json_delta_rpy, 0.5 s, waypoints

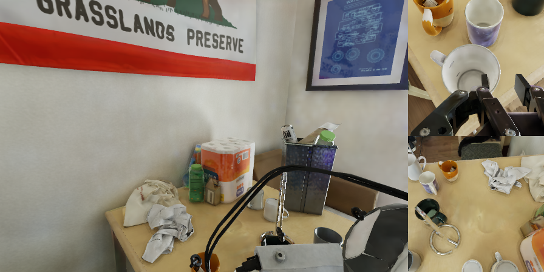R 387 283 158, 51 -33 -79, -55 -83 -2, 37. Camera 257 577 573, 77 -60 -21, -61 -79 2

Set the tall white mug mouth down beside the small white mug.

{"arm": {"position": {"x": -5.3, "y": -2.8, "z": 0.1}, "rotation": {"roll": -0.9, "pitch": -0.1, "yaw": 2.2}}}
